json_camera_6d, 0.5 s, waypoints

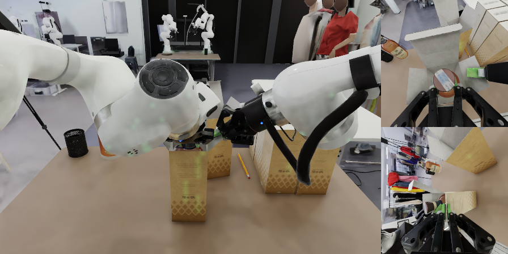R 71 25 668, -71 39 59, 65 69 32, 3. L -3 41 669, 10 33 94, 99 6 -13, 34. Camera 580, 0 -90 -43
{"right": {"position": [0.071, 0.025, 0.668], "rotation": [0.288, -0.607, 0.741, 0.646, 0.694, 0.318], "gripper": 0.003}, "left": {"position": [-0.003, 0.041, 0.669], "rotation": [0.098, -0.944, 0.316, 0.990, 0.060, -0.128], "gripper": 0.034}}

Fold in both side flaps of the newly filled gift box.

{"right": {"position": [0.071, 0.025, 0.668], "rotation": [0.289, -0.608, 0.740, 0.646, 0.694, 0.318], "gripper": 0.000}, "left": {"position": [-0.003, 0.050, 0.675], "rotation": [0.097, -0.945, 0.313, 0.990, 0.059, -0.128], "gripper": 0.056}}
